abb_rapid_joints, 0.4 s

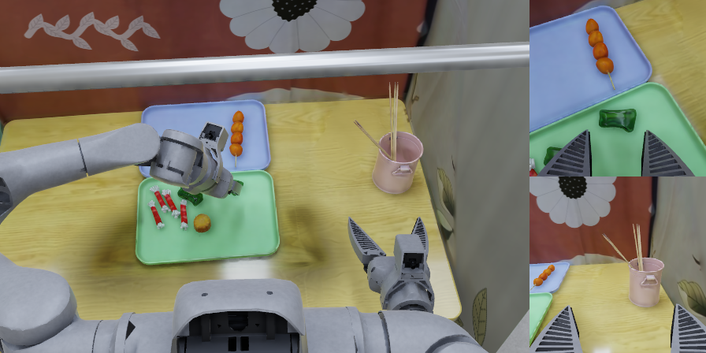R joints -143 5 8 -166 4 -25 6, 356 -265 158, 93 -2 -37, -3 -100 -1, 119. L joints -4 50 89 -120 -128 34 63, 522 48 63, 44 -17 -88, -38 -93 -1, 63. Camera -236 -16 1149, 58 -2 -81, -4 -100 0
T_ROB_R: MoveAbsJ [-142.7,5.2,7.8,-166.0,4.3,-24.9,6.1], vmax, fine, tool0;
T_ROB_R: g_MoveTo 119.3;
T_ROB_L: MoveAbsJ [-4.4,50.3,88.9,-119.7,-127.8,33.8,63.1], vmax, fine, tool0;
T_ROB_L: g_MoveTo 63.2;

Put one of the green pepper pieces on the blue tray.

T_ROB_R: g_MoveTo 119.1;
T_ROB_L: MoveAbsJ [-4.6,48.6,89.3,-116.6,-127.1,34.1,61.4], vmax, fine, tool0;
T_ROB_L: g_MoveTo 63.0;
